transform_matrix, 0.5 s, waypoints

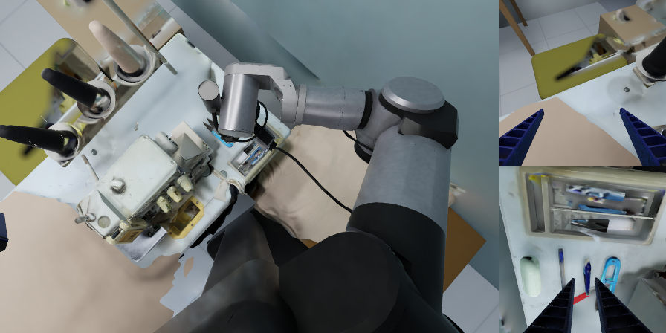R 302 -268 47, -1 -1 -100, -29 96 0, 29. L 437 331 230, 78 -19 -60, -26 -97 -3, 103. Camera 169 -201 727, 2 -4 -100, -60 -80 2
right matrix: -0.956 -0.293 -0.006 0.302 -0.293 0.956 -0.006 -0.268 0.008 -0.004 -1.000 0.047; gripper: 0.029
left matrix: 0.571 -0.258 0.779 0.437 -0.179 -0.966 -0.188 0.331 0.801 -0.032 -0.598 0.230; gripper: 0.103

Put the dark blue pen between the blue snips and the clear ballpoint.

right matrix: -0.955 -0.296 0.003 0.306 -0.296 0.955 -0.005 -0.275 -0.001 -0.005 -1.000 0.096
